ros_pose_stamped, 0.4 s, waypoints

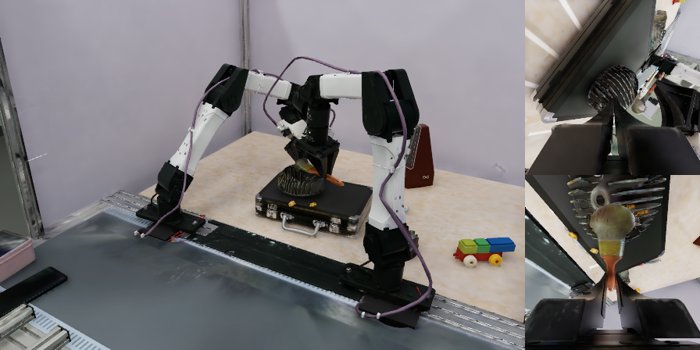R 215 -61 157, 18 9 -98, 93 -34 14, 18. L 318 43 118, -31 -64 -70, -29 -64 72, 0. Camera -836 -459 670, 79 44 -42, 49 -87 0
right_pose: {position: {x: 0.2149, y: -0.0615, z: 0.1575}, orientation: {x: 0.812, y: 0.574, z: 0.103, w: 0.015}}
right_gripper: {position: 0.0183}
left_pose: {position: {x: 0.3183, y: 0.0435, z: 0.1177}, orientation: {x: 0.900, y: -0.197, z: -0.090, w: 0.378}}
left_gripper: {position: 0.0000}

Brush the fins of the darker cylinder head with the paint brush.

right_pose: {position: {x: 0.1928, y: -0.0758, z: 0.1620}, orientation: {x: 0.835, y: 0.544, z: 0.082, w: 0.024}}
right_gripper: {position: 0.0000}
left_pose: {position: {x: 0.3211, y: 0.0459, z: 0.1058}, orientation: {x: 0.906, y: -0.196, z: -0.091, w: 0.364}}
left_gripper: {position: 0.0002}
